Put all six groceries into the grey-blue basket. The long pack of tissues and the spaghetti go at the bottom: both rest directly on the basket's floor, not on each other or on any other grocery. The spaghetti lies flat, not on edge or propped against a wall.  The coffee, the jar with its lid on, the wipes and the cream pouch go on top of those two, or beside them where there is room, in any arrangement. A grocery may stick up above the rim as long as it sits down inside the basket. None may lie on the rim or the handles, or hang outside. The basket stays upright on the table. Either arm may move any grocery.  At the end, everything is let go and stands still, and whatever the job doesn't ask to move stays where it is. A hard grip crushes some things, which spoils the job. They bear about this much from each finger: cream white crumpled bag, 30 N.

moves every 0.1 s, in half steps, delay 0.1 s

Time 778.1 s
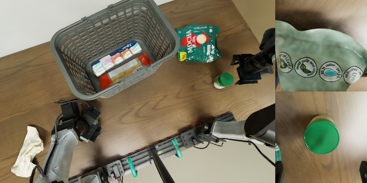C578 R609658302505600500506500400085 L442693244496600502587504450105

R504544501500498500520 L500500500499500502460
R503564497497494501509 L501500498500500500460
R503570497497492501500 L503500499498500499460
R503566497497492501500 L503500499498500499460
R501562496497494501500 L503500499500500500460
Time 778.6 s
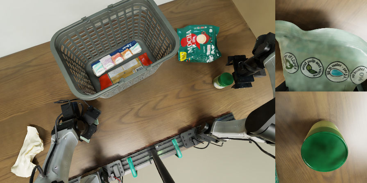C578 R610670303506600502509501400104 L441693244496600502587505450056

R501556496 L503470499502502501460
R500552494 L503440497506506500460
R500540496 L503414503514508503490
R500530496 L499402515521510506490
R501522498 L502406511519510505490
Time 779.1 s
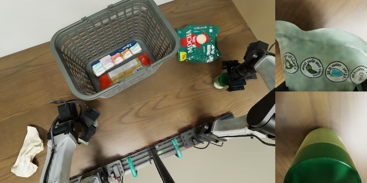C578 R610682303506600501511500401104 L442683243495600504586506449055

R501514498 L503432508516510504490
R498512499 L503442508514510503490
R500510500 L507448503511510500490
R500508500 L507448505513510500490
R498506499 L508452507513510500490
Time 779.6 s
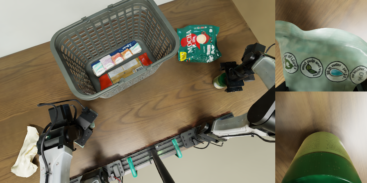C578 R611684303506600501511500401104 L442671242493599509584511447055

R500506500 L509460505513510500490
R500504500 L509466505511510500490
R500504500 L509468505509508499490
R498504499 L509470505509508499490
R498504499 L509470505509508499490
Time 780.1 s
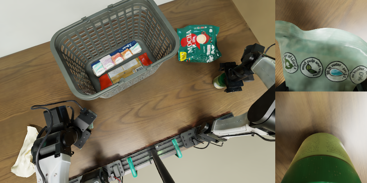C578 R611685303506600501511500401104 L442666242492599512583513446055

R498504499 L511470504509508499490
L511476506509508499490
L509482505507506498490
L509486505507506498490
L509488505507506498490
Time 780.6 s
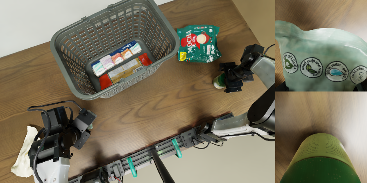C578 R611686303506600501511500401104 L442664242492599514583514446055

L509488505507506498490
L509488505505506498490
L507490505505504498490
L505494504
L504498501
